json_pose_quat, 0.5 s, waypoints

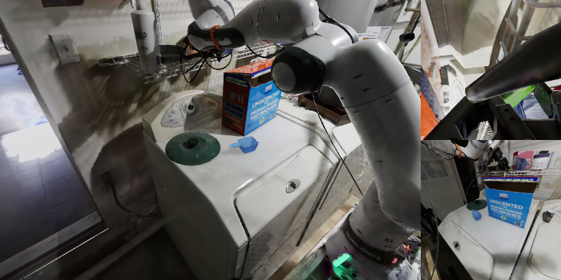R 838 -119 318, 35 -53 -77, 94 21 28, 44. Camera 13 518 566, 65 -48 -58, -59 -81 1
{"arm": {"position": [0.838, -0.119, 0.318], "rotation": [0.326, 0.620, 0.708, -0.089], "gripper": 0.044}}

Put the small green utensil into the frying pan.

{"arm": {"position": [0.838, -0.105, 0.346], "rotation": [0.340, 0.581, 0.735, -0.083], "gripper": 0.004}}
